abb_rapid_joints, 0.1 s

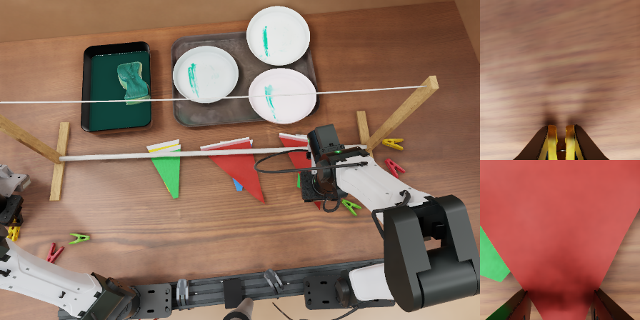R joints 10 93 42 -38 0 10, 235 -207 13, 2 0 -100, 0 -100 0, 37. L joints 50 122 81 -57 -13 58, 197 543 14, -26 3 -97, -15 -99 1, 16. Camera 50 -6 853, 32 -2 -95, -5 -100 0
T_ROB_R: MoveAbsJ [10.3,92.9,42.1,-38.0,0.4,9.9], vmax, fine, tool0;
T_ROB_R: g_MoveTo 37.4;
T_ROB_L: MoveAbsJ [49.8,121.8,80.7,-56.9,-13.2,57.6], vmax, fine, tool0;
T_ROB_L: g_MoveTo 16.1;

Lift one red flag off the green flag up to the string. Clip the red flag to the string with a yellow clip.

T_ROB_R: MoveAbsJ [12.9,88.1,39.0,-40.6,-0.1,12.5], vmax, fine, tool0;
T_ROB_R: g_MoveTo 22.1;
T_ROB_L: MoveAbsJ [49.8,119.3,83.6,-61.7,-12.3,57.6], vmax, fine, tool0;
T_ROB_L: g_MoveTo 0.0;
